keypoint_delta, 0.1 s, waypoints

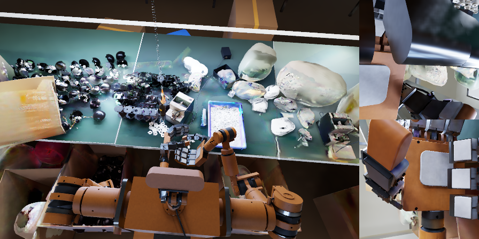R 38 1142 519, -88 -31 36, 47 -53 71, 53, tips -134 -50 133, -152 -110 132, -131 -140 131, -106 -164 118. L 70 1127 524, 97 -15 -17, 22 77 60, 111, tips -132 43 140, -204 168 110, -179 197 109, -150 222 99. Camera 1269, 2 86 52, 100 -2 0

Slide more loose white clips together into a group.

R488512487499500476483500473t499500500i501501500m500500500r501501500 L498502500499498497501504502t499501499i500500499m500500499r500500500
